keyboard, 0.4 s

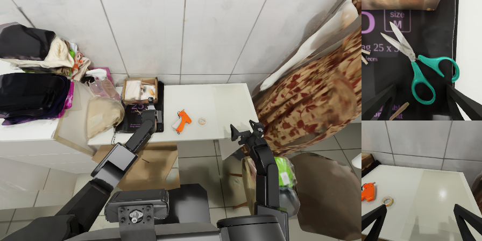R 311 648 311, -23 25 94, 97 0 24, 99. L -140 786 410, -3 92 39, 100 -1 8, 71. Camera 816, 2 89 45, 100 -2 0

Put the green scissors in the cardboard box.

L> d2 f1 x1
